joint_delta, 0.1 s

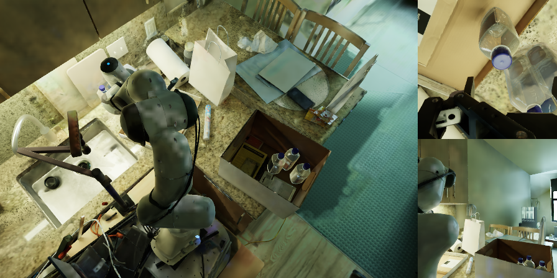R joints 39 27 29 -112 -32 148 39, 271 618 370, 16 20 -97, -78 63 0, 89. Camera -88 -205 1489, 35 30 -89, 66 -75 1

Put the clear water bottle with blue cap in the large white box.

R508525480494470529520488
